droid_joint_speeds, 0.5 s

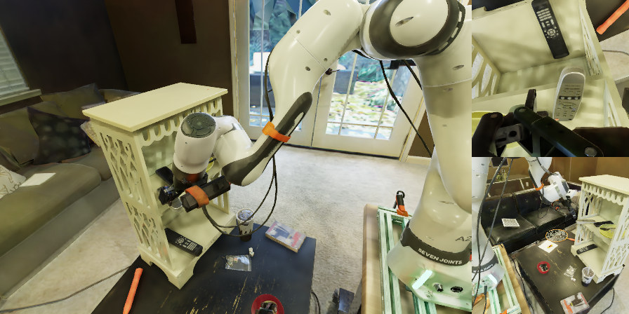R joints -3 25 17 -114 -57 152 84, 674 136 482, 44 -19 -88, 41 91 1, 85. Camera 250 559 968, 40 -76 -52, -90 -44 -4

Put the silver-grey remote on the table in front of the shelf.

[0.01, 0.00, -0.01, 0.00, -0.01, 0.00, 0.02, 0.00]
